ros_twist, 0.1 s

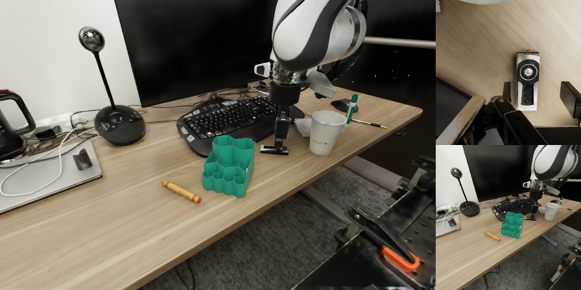R 621 66 48, -1 0 -100, -74 67 1, 58. Camera 247 457 367, 75 -39 -54, -49 -87 -4

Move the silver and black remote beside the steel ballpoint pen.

twist: {linear: {x: 0.005, y: 0.005, z: -0.070}, angular: {x: 0.00, y: 0.00, z: 0.00}}
gripper: {position: 0.058}
